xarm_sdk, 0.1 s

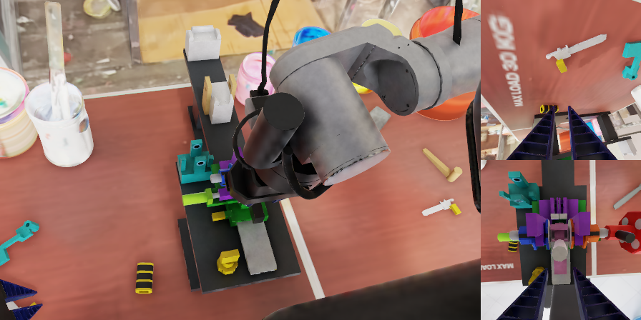R 319 -3 250, 26 -1 -97, -3 -100 0, 37. L 306 349 76, 29 -46 -84, 95 26 18, 20. Camera 38 198 856, 49 -26 -83, -28 -95 14
right.set_servo_cartesian([319.4, -2.6, 250.5, 179.7, -14.9, -1.9])
right.set_gripper_position(301)
left.set_servo_cartesian([305.6, 348.6, 75.9, 168.1, 31.1, 99.3])
left.set_gripper_position(164)

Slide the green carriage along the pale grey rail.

right.set_servo_cartesian([319.2, -2.5, 250.1, 179.7, -14.9, -1.9])
right.set_gripper_position(307)
left.set_servo_cartesian([303.4, 374.4, 57.4, 175.9, 31.1, 114.1])
left.set_gripper_position(166)
